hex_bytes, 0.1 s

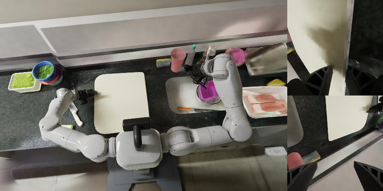R 223 817 593, -55 73 40, -82 -57 -9, 58. L -398 1178 645, 65 62 43, -66 75 -7, 23. Camera 1219, -1 88 47, 100 2 0

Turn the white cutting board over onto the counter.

80080080080080080058B7FD7FA7FD800800800FFF
